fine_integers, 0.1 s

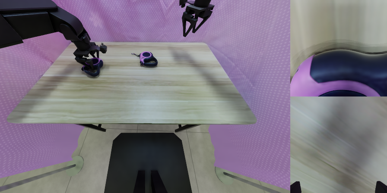R 701 -202 139, 0 0 -100, 58 -81 0, 67. L 615 310 18, 0 1 -100, -100 6 0, 76. Base. Camera 219 23 327, 50 0 -87, 0 -100 0
70145,-20217,13879,-29888,-9607,2,6742,61458,31024,1846,-21487,22797,70,7613,0,0,0

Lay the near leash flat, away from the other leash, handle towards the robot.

70134,-20236,13873,-29887,-9603,4,6750,61485,30994,1889,-21487,22797,70,9113,-1,0,3
